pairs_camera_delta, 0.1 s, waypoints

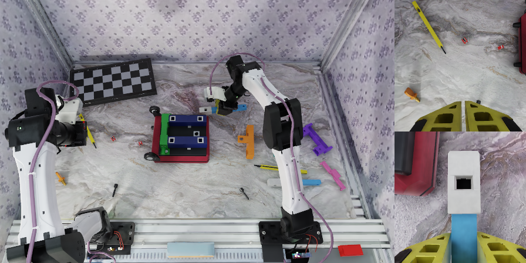R 84 -88 1097, -45 46 76, -8 -87 48, 19. L -341 10 801, 0 4 100, 100 -2 1, 0. Camera 953, 0 -50 -86

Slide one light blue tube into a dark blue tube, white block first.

R: position x=+57 y=-22 z=-51 rotation rx=+13.1 ry=+6.7 rz=-2.7 grip=-13 | L: position x=+0 y=+1 z=+0 rotation rx=-0.1 ry=-0.5 rz=+0.2
